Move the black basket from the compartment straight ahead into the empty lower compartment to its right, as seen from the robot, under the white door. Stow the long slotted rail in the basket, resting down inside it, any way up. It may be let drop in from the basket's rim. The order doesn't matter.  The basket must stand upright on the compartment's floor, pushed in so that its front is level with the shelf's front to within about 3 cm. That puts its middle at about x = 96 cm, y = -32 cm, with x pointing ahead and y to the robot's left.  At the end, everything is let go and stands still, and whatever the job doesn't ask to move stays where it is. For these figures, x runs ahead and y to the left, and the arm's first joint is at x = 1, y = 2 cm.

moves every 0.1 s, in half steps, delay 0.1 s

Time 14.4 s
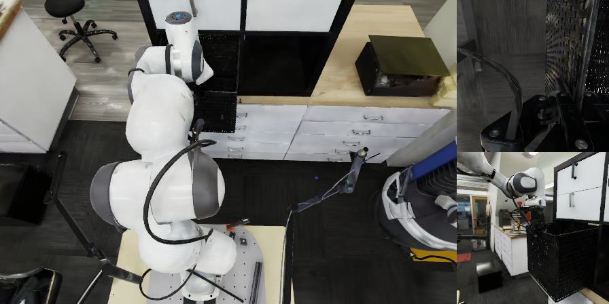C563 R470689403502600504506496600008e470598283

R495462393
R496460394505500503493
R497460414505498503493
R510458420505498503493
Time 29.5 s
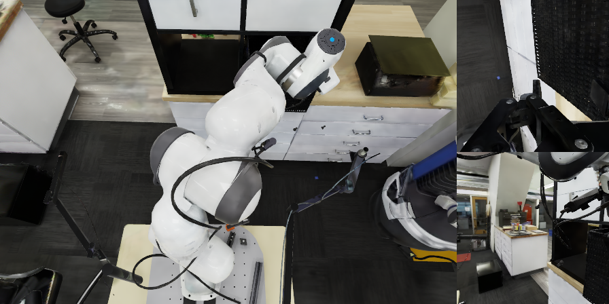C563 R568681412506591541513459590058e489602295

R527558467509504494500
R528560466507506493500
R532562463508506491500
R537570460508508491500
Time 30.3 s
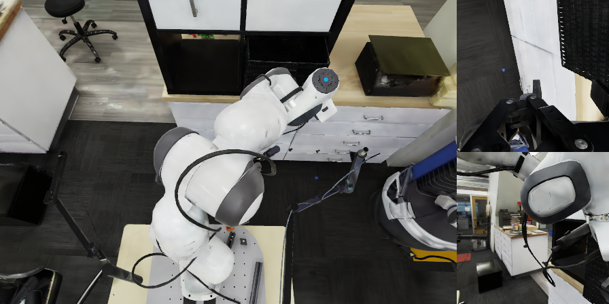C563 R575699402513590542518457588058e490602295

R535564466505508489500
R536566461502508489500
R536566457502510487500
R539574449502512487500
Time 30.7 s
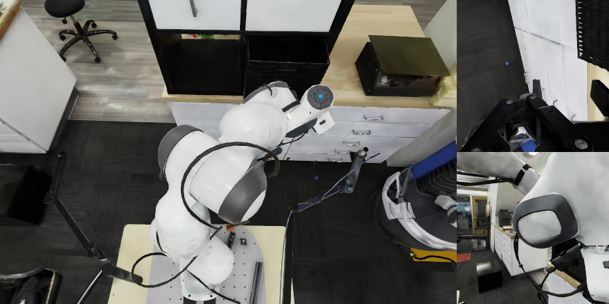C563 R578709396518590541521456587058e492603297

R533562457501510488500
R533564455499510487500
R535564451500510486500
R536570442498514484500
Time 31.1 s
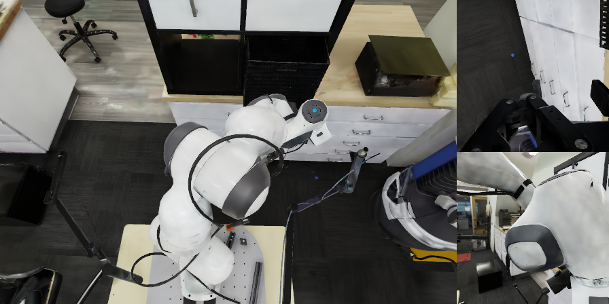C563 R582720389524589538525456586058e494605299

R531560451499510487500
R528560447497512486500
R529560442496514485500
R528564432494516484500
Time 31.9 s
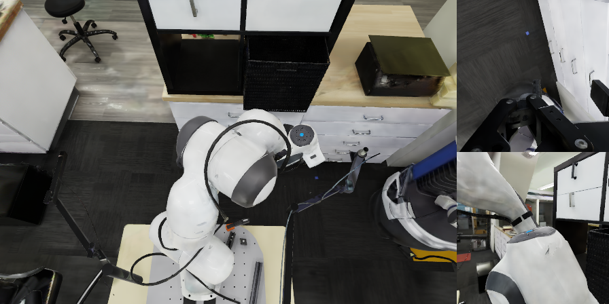C563 R587738373536589529532459586058e498609306

R514544440494516487500
R510544435493518486500
R509542426492520487500
R508542416490522483500
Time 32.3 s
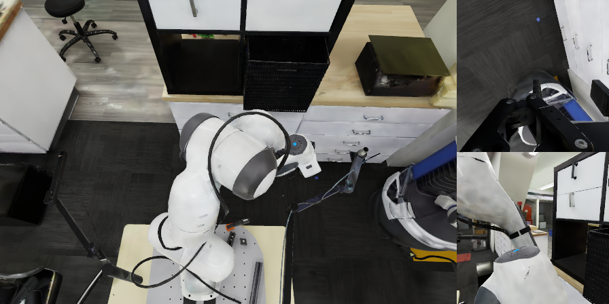C563 R588745363542588522537461585058e498611310

R508534431492518487500
R506532427490518486500
R503530420487520487500
R502530407486522486500
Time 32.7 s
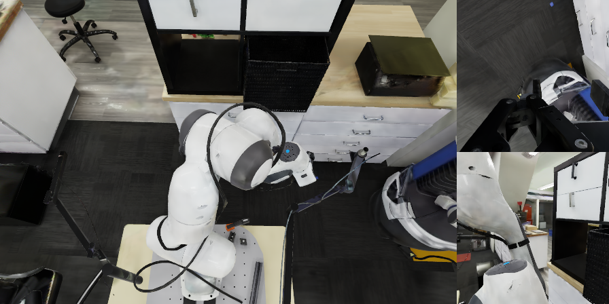C563 R587751352546588513543465583058e497614316

R502522425487518487500
R500520421486518486500
R500518413485520487500
R498520402481522485500
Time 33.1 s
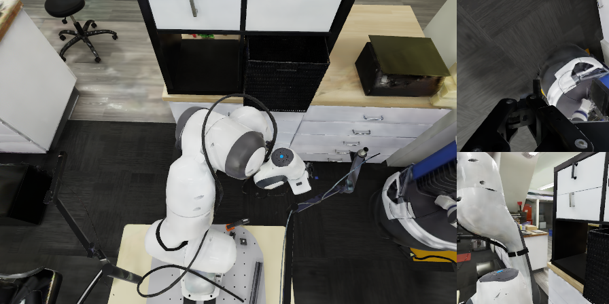C563 R586755342549587504549469581058e494616321

R499514420485518487500
R497512418482518488500
R496510413482520488500
R492512401481522489500
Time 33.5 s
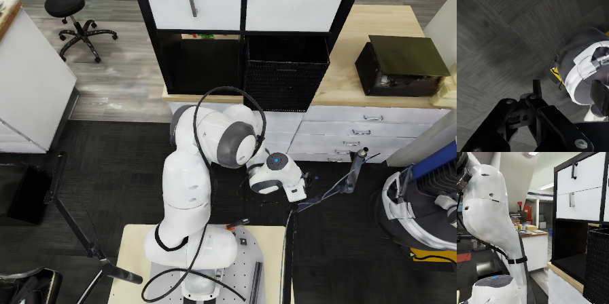C563 R584758329552585491557474578058e488621328

R492512418484518492500
R490510414483520493500
R489508408482522495500
R485508401481526497500
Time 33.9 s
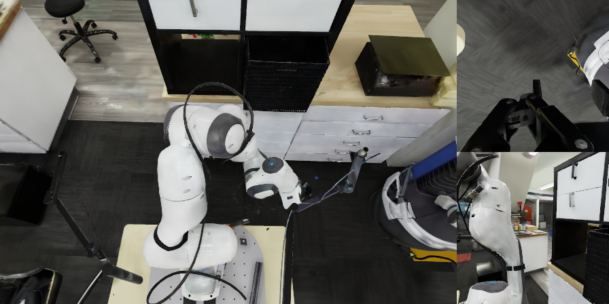C563 R582760317551584479564479574058e482626334

R490504418483520496500
R489502416482522495500
R486500409482524495500
R481498398479526496500
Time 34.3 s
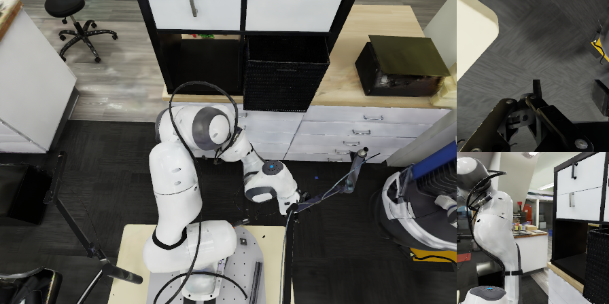C563 R579762307547582469572485568058e475632339

R489496420482520495500
R485494418482522495500
R483494414482526498500
R480492407481528499500
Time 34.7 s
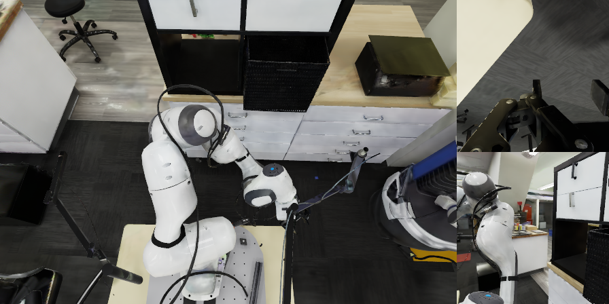C563 R574763294540580456581491558058e466641344

R476490402480532501500
R473488400477534502500
R477486412480530501500
R472484412480532501500
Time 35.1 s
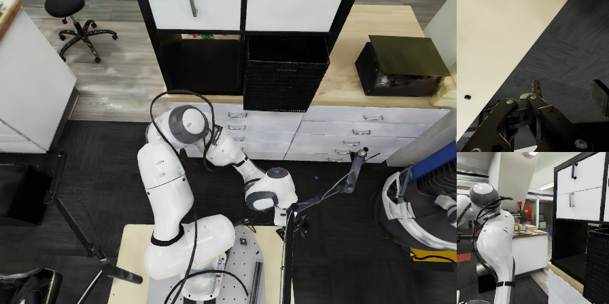C563 R569762281529577443590499544058e461649347

R465486412479534503500
R472486426482528502500
R467486427482532502500
R461486426482536505500
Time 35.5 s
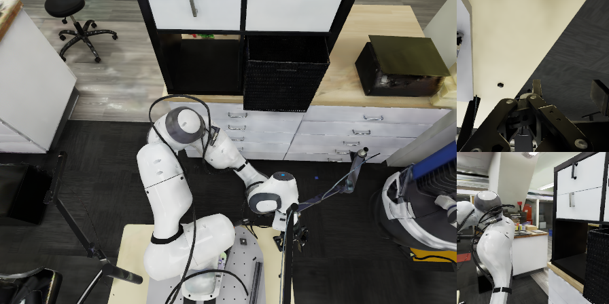C563 R562761270516572433596505528058e459655349

R470488441486530503500
R466488439486532503500
R459492436487536506500
R468494447489530505500
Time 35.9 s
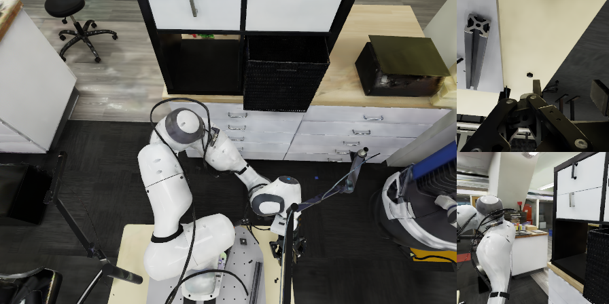C563 R556760263503568427599508512058e459659350

R465496445489534505500
R458500441491538506500
R466502451491532506500
R460504449494534506500e553520511
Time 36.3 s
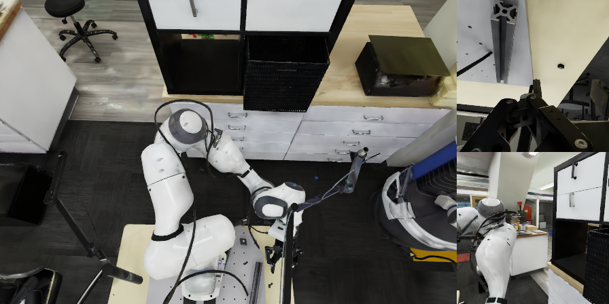C563 R546759254486564424599512492058e462662352

R451508448494536506500
R455508453495534504500
R454512454498532503500
R455518460501528503500
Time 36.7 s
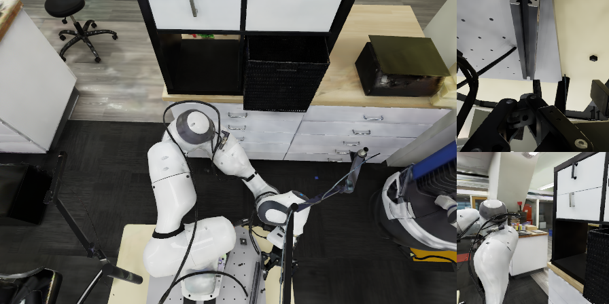C563 R538759247472561426596514475058e467663353

R455522463503526502500
R459522468503522502500
R468520476504516501500
R473520482506514499500
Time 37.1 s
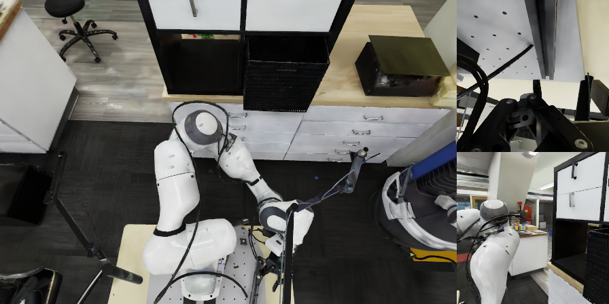C563 R533759243463560429592516465058e472664353

R477522484506512499500
R477522487506510499500
R478522486507510500500
R480522487508510498500
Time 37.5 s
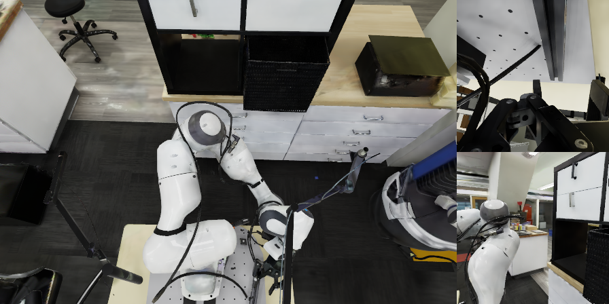C563 R529760241460561431591516461058e474664353

R480520487508510498500
R482520491508508498500
R487518494508506498500
R491518496507504500500
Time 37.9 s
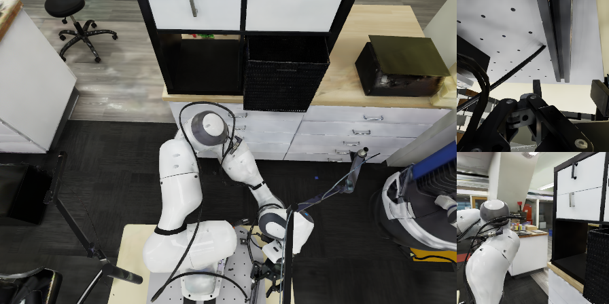C563 R527761240457561434589516457058e476664353

R494516498507502500500
R494516498507502500500
R496516499507502500500
R496516499507502500500
R498514499507500500500
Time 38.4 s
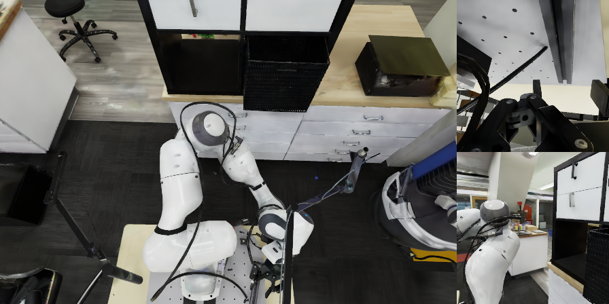C563 R526762240456561434589516456058e477664353

R501510498507498500500
R506506499
R506502499
hold
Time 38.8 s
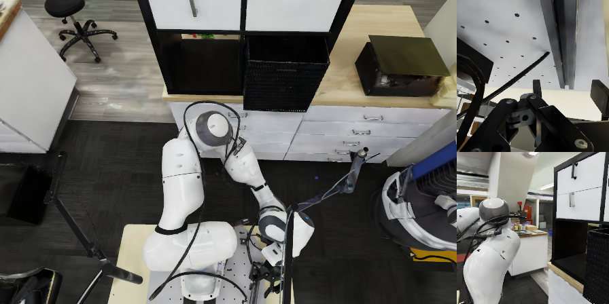C563 R526763240456563437588518456058e479663352

hold
hold
hold
hold
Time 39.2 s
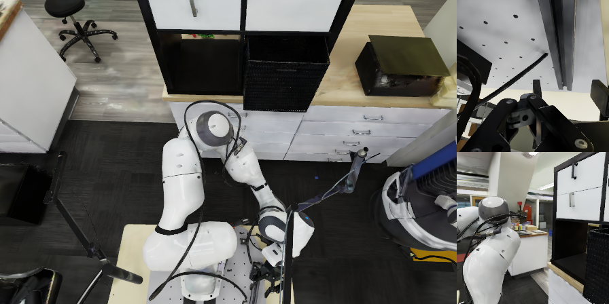C563 R526763240456564437589518457058e480662352

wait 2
R496516495504498498500e513496499
R487550484516496494500e551478488
R478574476525494488500e588460477
R473570475525498488500e601452471
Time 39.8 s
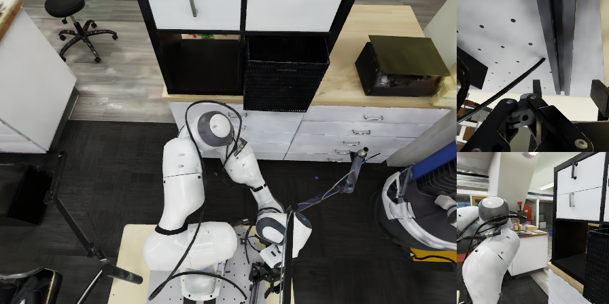C563 R526769238461568438591517462058e483661352

R480544484520502492500e583456474
R491522499514504497500
R499512509510502499500
R499508512506502499500
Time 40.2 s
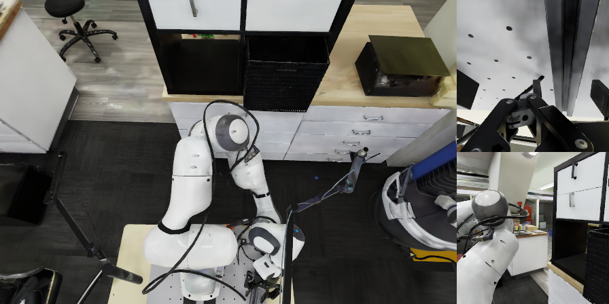C563 R523774235463573443591517462058e491657349

R500504507
R499504504
hold
hold
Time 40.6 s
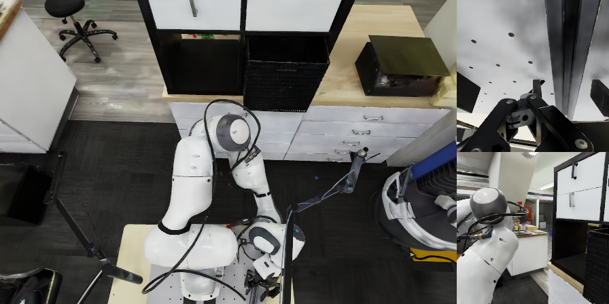C563 R523774236463574444591517462058e492656349

hold
R498500499502500501460
R498500499500500500460
R498500499500500500460
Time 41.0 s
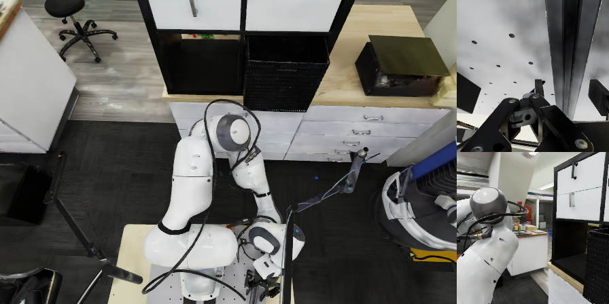C563 R523774236463574444591517462043e492656349

R500500500500500500460
R500500500500500500467
R499502502502500501473
R501502503502500501473
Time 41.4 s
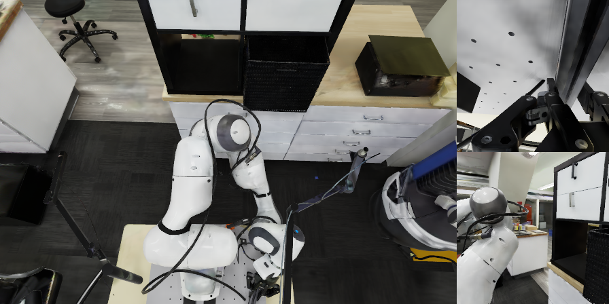C563 R523774236463574444591517462028e492656349

R501502503502500501473
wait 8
R516498506500496500490e496502502
R558488517495486497490e477506506
R621468538488470492490e448512513
R696436571481452485490e412520520
R750396612471436476490e372532525
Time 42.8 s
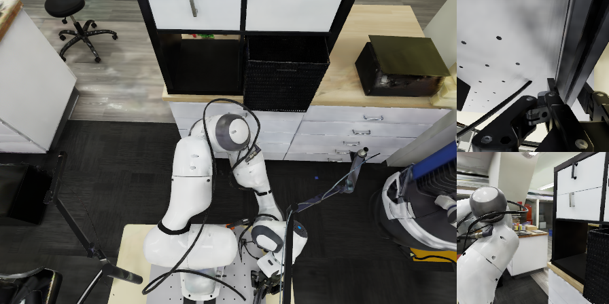C563 R532773239469575441594516470027e490656349

R691408589471452478490e388536524
R697380623464444471490e370548521
R703346660457438467490e356558514
R661368630462452470490e384556511
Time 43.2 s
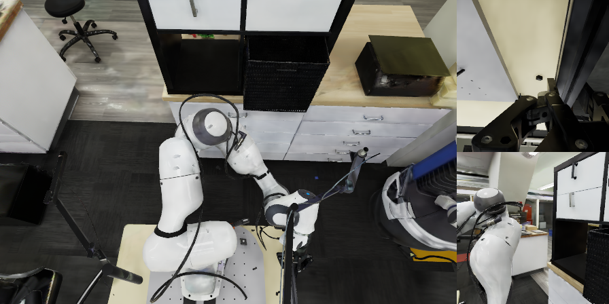C563 R566758259499570429600503502027e475655351

R662338678463446461490e372558504
R642314708461444457490e366560495
R604344664467458463490e395554495
R584336684471458461490e394554489
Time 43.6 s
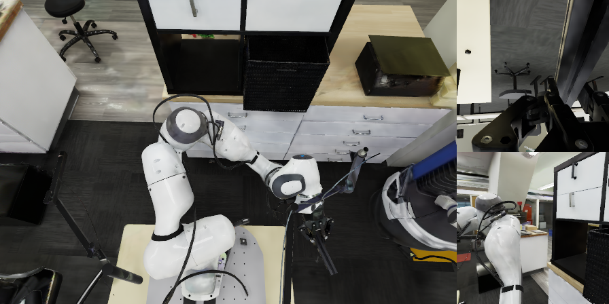C563 R589737286532559426594488531027e460658350

R556346668472464462490e405552487
R541364643475472466490e421548488
R521402598482484473490e442542493
R505438554486494481490
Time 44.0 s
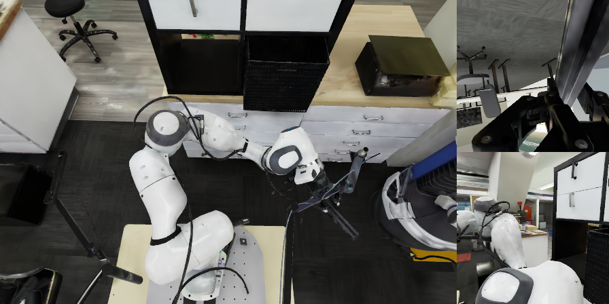C563 R597722305550549429586481547027e450660349

R500458524488500485490
R499466516489502488490
R498468518491502489490
R497470519491502489490
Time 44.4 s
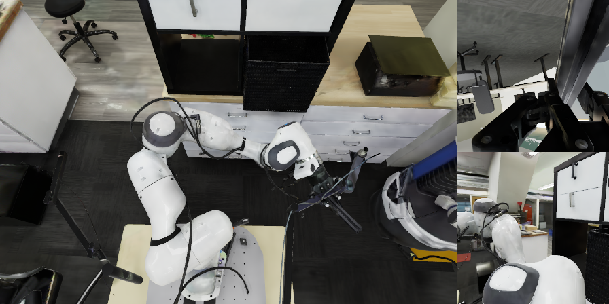C563 R597719307552546429585479549027e448662348

R497474519494500491490
R494480516494500494490
R494488508
R496496502
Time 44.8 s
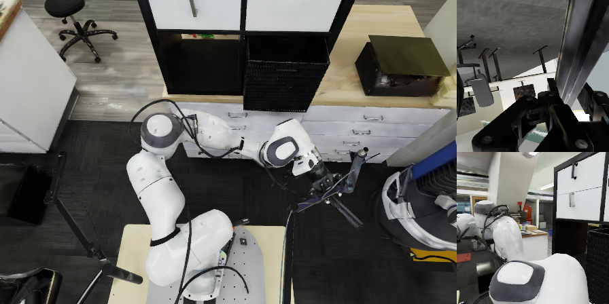C563 R597716310554542427584478549027e446664348

hold
R502502497
R501504498
R501504498
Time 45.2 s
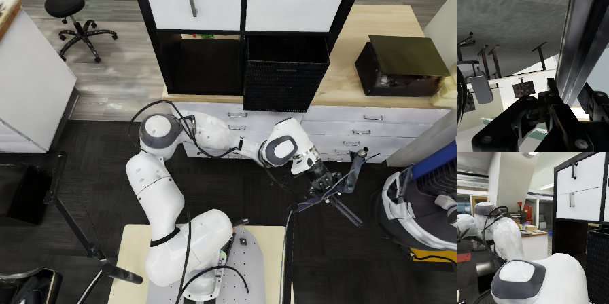C563 R597715310554541426584477549027e446665348

R501504498
R501504498
R501504498
R501504498
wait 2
R501504503
R501504503
R501504503
hold
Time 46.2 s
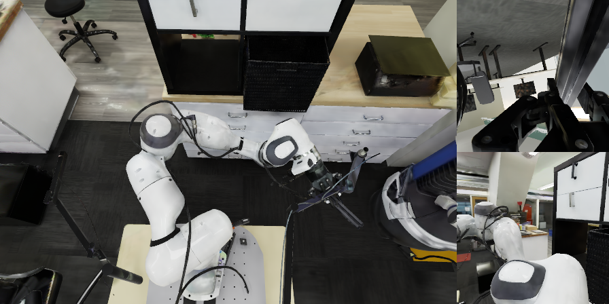C563 R597715309554541426584477549027e446665348

hold
hold
hold
hold
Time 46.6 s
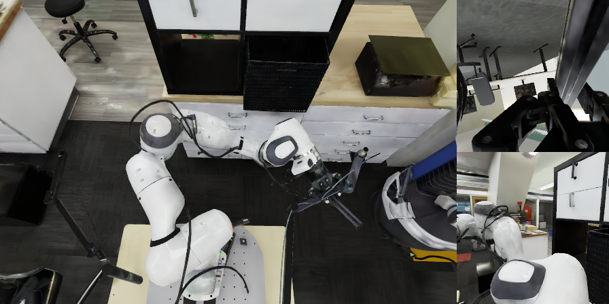C563 R597716310553542427584478549027e446664348

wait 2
R499492523502494504490
R494484544506490506490
R489476570511486512490
R481470586513484516490
R474468593515482520490
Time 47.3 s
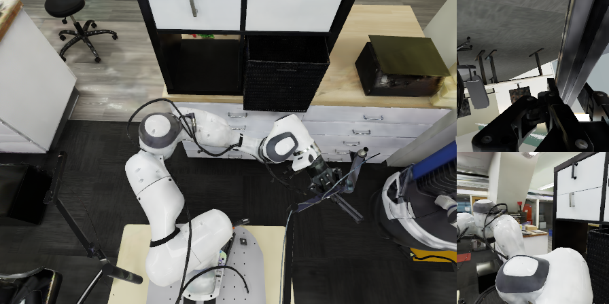C563 R598714316556544430583478552027e446662347

R466470593516484523490
R465472592516484523490
R464474594517482526490
R468482573513486521490
